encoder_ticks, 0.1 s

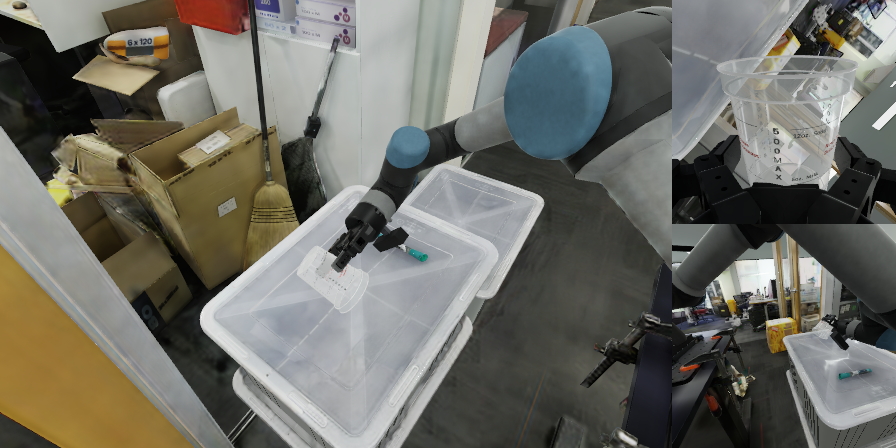R joints -207 -24 66 -59 -28 67, 693 47 131, -1 99 -14, -62 10 78, 76. Camera 385 408 713, 44 -56 -70, -81 -58 -5
-302,1778,2796,1377,1730,2807,76

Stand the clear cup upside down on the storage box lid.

-260,1772,2802,1378,1735,2400,76
